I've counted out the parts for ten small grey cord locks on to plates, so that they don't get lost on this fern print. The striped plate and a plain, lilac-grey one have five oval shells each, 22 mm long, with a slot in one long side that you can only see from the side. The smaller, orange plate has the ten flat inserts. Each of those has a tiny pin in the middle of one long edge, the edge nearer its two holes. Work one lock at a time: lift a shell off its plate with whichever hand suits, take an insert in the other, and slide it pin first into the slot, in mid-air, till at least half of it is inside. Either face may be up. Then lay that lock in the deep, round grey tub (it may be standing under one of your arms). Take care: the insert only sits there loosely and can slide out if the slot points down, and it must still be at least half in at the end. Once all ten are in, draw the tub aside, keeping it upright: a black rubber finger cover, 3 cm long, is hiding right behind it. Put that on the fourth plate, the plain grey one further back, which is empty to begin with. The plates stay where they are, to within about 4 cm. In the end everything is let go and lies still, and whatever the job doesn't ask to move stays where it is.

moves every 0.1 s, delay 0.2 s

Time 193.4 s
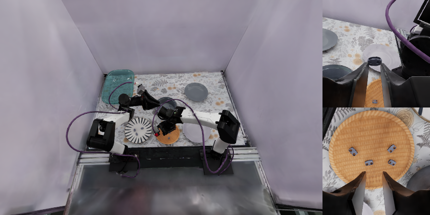C559 R503717332467594489444490582027 L494668359599490505503477403020

R508512505513492481500
R508509507509495485500
R508506508506497489500
R506506507503498491500
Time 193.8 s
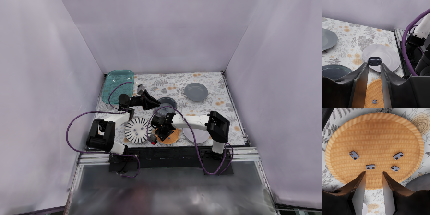C559 R503723331484599498435491575027 L494668359599490505503477403020

R506506504502498492500
R504506503501498492500
R504506502501498493500
R504505502500498493500
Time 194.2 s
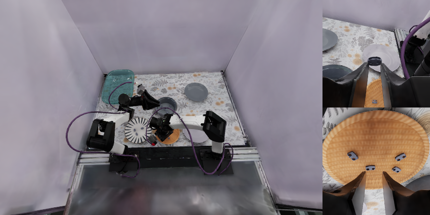C559 R504726332490600501434493575027 L494668359599490505503477403020

R504503502500498494500
R504500502501498495500
R504498503501498496500
R504497502501498496500
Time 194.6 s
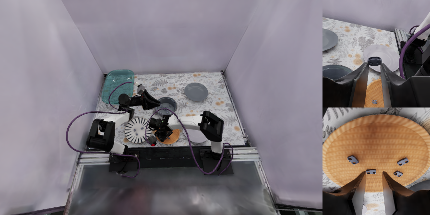C559 R504728331493600501433495574027 L494668359599490506503477403020

R504497502501498496500
R504497503501498496500
R504498502501498496500
R504500502501499497500
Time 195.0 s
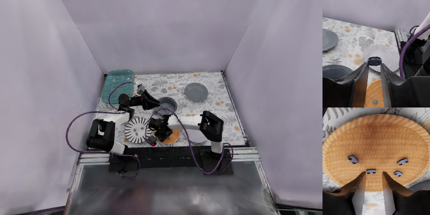C559 R504728332494600501433495574027 L494668359599490506503477403020

R503501501
hold
hold
hold
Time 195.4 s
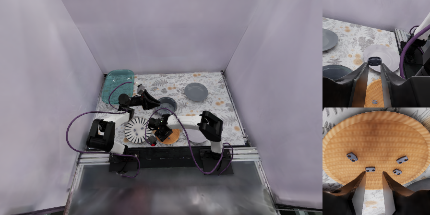C559 R504728332496600502432496573027 L494668359599490506503477403021

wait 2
R500503499499500499500
R502505499
R504508499499500497500
R504509499499500497500
R505511499498500496500
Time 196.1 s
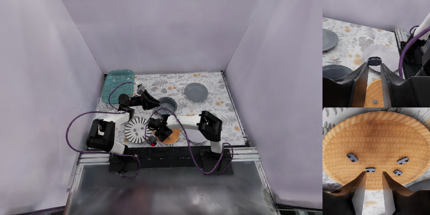C559 R504728332497600502432497573027 L494668359599490506503477403021

R504509498499500497500
R503505499
R502502500
hold
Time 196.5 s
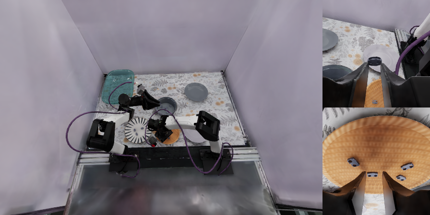C559 R505731332500600500432500573027 L494668359599490506503477403021

hold
hold
hold
R502501499
R502501499
R503501499
R503501499
R503501499
R503501499
R503500499
R502500499
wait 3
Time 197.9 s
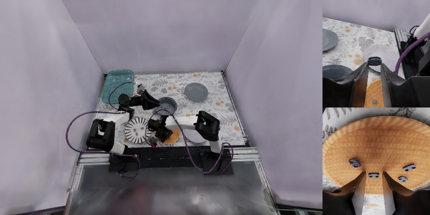C559 R506732332501600500432500573027 L494668359599490506503477403021

R500500500
R501500500
hold
R500500500
R499500500500500500500
R499500501
R499500501
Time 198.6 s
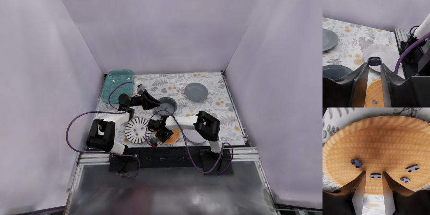C559 R507732331502600500432501573027 L494668359599490506503477403021

hold
hold
R498500501
R498500501
R498500501
R498500501
R498500501
R498500501
R498500501
R498500501
hold
R498500501
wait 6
R500501500
R500501500499500500474
R500501500499500500474
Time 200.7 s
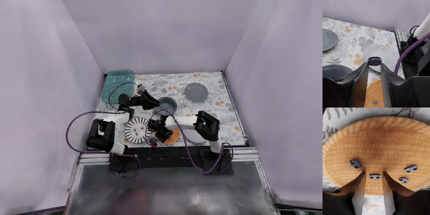C559 R506732331502600500432501573027 L494668359599490506503477403021

R501501500499500500484
hold
R504489499496503505500 L501503499
R508478500493506510500 L502506497
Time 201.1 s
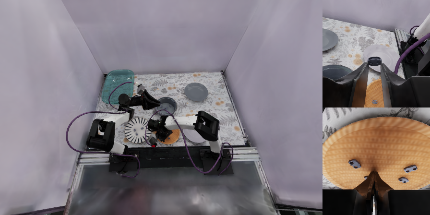C559 R506732332502600500432501573000 L494668359599490506503477403021

R510469501490509516500 L503509496
R512463503488511521500 L504512495
R511463502487512523500 L505512495
R508467500486511523500 L506511495
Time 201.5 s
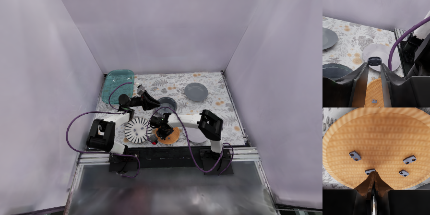C559 R507728333494600495436500577000 L494669359599490506503476403021

R506471500485510523500 L506512495
R504472500485510523500 L507512495
R503471501485510524500 L507513495
R502469501486510525500 L507513496
